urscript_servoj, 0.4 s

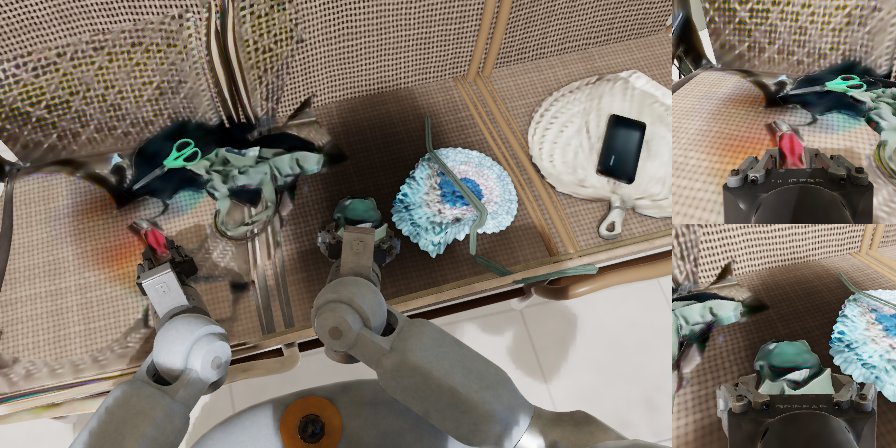R joints -62 71 -10 103 57 -21 71, 488 -160 6, 68 -25 -69, -35 -94 0, 87. L joints 56 -61 16 -99 -55 13 -59, 541 179 10, 81 18 -56, 21 -98 -1, 31. Camera 79 -11 994, 39 -10 -91, -25 -97 0
servoj([-1.0740, 1.2322, -0.1757, 1.7955, 1.0029, -0.3720, 1.2455]) # right
rq_move(38) # right
servoj([0.9694, -1.0684, 0.2784, -1.7306, -0.9578, 0.2275, -1.0263]) # left
rq_move(178) # left

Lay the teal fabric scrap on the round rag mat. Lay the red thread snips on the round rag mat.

servoj([-1.0663, 1.2271, -0.1525, 1.8638, 1.0370, -0.4305, 1.2977]) # right
rq_move(140) # right
servoj([0.9590, -1.0613, 0.2643, -1.8013, -0.9865, 0.2841, -1.0775]) # left
rq_move(255) # left
